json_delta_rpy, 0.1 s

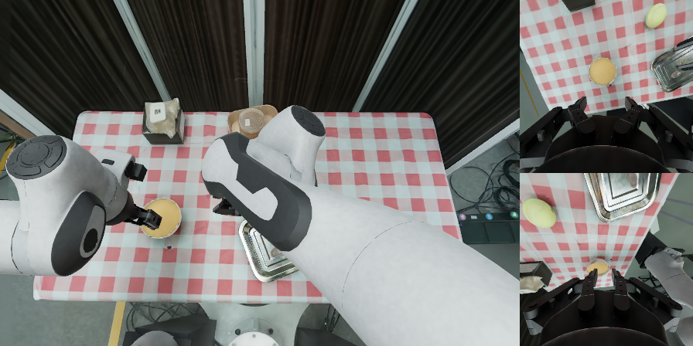R 377 120 200, -22 51 -83, -97 -19 14, 30. L 305 294 228, -1 1 -100, -11 -99 -1, 78. Camera 177 -2 897, 37 5 -93, 11 -99 -1

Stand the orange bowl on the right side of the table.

{"right": {"position": {"x": 1.7, "y": 10.7, "z": -4.7}, "rotation": {"roll": 1.0, "pitch": 0.3, "yaw": 0.3}}, "left": {"position": {"x": -0.6, "y": 8.1, "z": 1.6}, "rotation": {"roll": -0.1, "pitch": -0.1, "yaw": 1.1}, "grip": 0.99}}
